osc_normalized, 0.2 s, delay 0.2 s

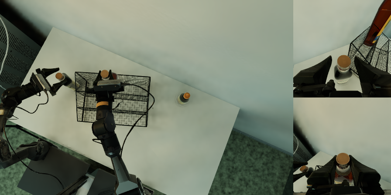R 448 65 402, 82 45 -37, 47 -88 -2, 34. L 380 302 231, 79 -47 -40, -51 -86 0, 61. Camera 316 -172 1250, 13 6 -99, 41 -91 0

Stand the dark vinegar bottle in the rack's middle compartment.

[0.007, -0.016, -0.152, -0.016, 0.008, -0.031, 1.00, 0.000, 0.003, -0.005, -0.009, -0.001, -0.020, 0.60]
